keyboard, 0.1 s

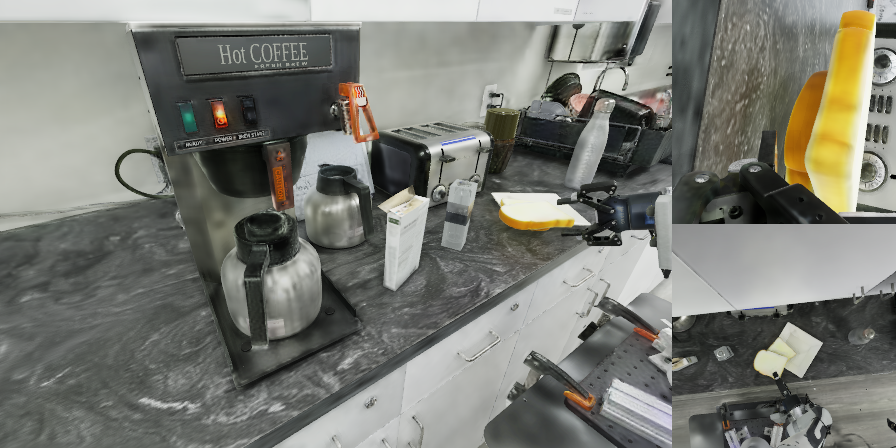R 506 367 651, -77 37 52, -30 -93 20, 74. Camera 426, -1 49 87, 100 3 0

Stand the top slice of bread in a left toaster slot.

> r3 x41
